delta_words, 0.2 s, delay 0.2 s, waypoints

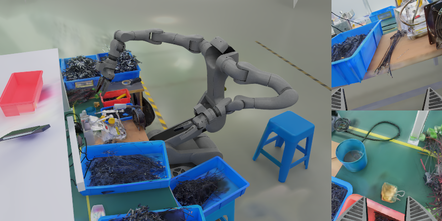R -445 1015 1701, -39 86 -32, -64 -1 77, 59. L 74 1066 1319, -87 37 -34, -23 31 92, 119. Camera 1112, 0 56 83, 100 0 0

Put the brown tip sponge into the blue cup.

R left 14 down 15 near 10 cw 7 tipright 1 open 1 L close 1
